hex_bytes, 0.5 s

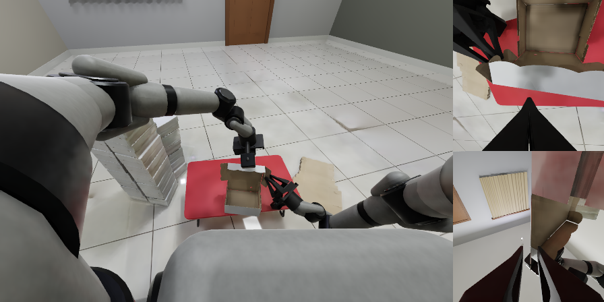R 165 507 354, -65 -20 73, -74 -5 -67, 18. L 93 445 397, 21 98 -2, -97 22 9, 0. Base. Camera 641, 0 71 70, 100 0 0

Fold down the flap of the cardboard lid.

7F281478A7E67DF80AC7180481A8167E8809804FFF800800800
